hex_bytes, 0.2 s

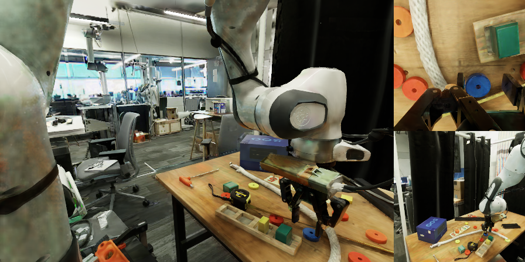R 245 313 394, 0 100 1, -53 -1 85, 47. Camera 355, -1 21 98, 100 3 0

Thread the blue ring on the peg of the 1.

8038048388008008006F4
